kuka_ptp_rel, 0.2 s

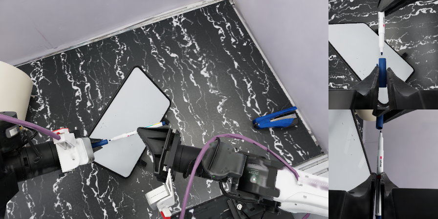R joints 53 59 39 12 -4 -78, 247 -16 276, 54 83 -14, 24 1 97, 9. L joints -20 81 85 -58 53 63, 262 86 281, 6 -87 -48, -97 5 -22, 11. Camera 107 -20 797, 33 -11 -94, -35 -94 -1

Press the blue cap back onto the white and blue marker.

R: GRIP(0.0)
L: GRIP(0.0)
